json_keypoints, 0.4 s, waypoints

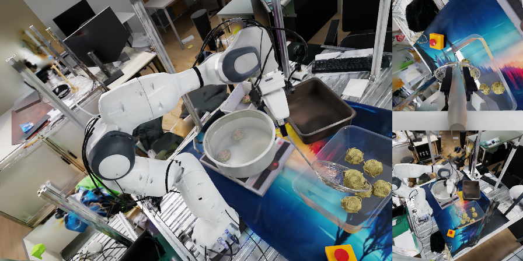R 299 -151 390, -24 -35 -91, 54 72 -42, 12. Camera -93 -518 1006, 26 70 -66, 69 -62 -38
{"arm": {"points": [327.8, -108.6, 498.5, 290.3, -162.2, 396.6, 307.7, -139.1, 383.0]}}

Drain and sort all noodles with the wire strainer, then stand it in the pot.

{"arm": {"points": [455.2, -119.2, 486.4, 387.4, -164.9, 398.0, 395.0, -150.1, 386.8]}}
